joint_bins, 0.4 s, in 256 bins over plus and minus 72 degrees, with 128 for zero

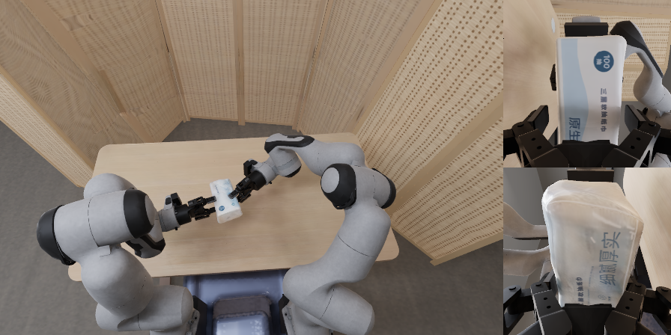R joints -31 44 41 -114 43 89 -96, 389 22 184, -65 76 1, -1 0 -100, 64. L joints 0 10 14 -159 -94 88 33, 374 87 183, 30 -95 1, 1 1 100, 85. Camera -83 -39 1175, 53 -2 -85, -4 -100 0

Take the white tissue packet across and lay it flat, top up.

128 128 128 128 128 128 128 67 128 129 128 128 128 128 129 135
